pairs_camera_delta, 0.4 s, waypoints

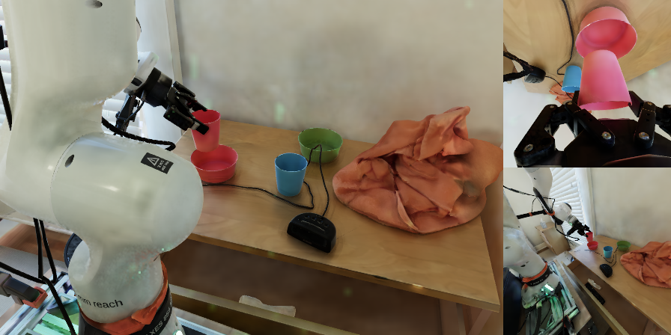R -107 -107 939, 76 49 43, -7 -59 80, 77. Camera 630, 0 -80 -60

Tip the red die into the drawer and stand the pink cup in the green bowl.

position x=+1 y=+4 z=-4 rotation rx=+0.3 ry=-1.3 rz=+2.7 grip=-40
